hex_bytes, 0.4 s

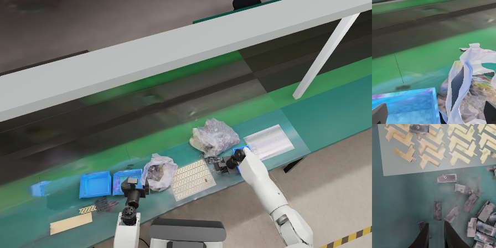R 229 1395 475, -39 91 -11, -29 0 96, 14. L -231 1256 384, 3 38 92, 100 1 -3, 89. Camera 1430, 1 87 49, 100 -1 0

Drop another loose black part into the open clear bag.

82980F8637D980283CD62800800800800800800026
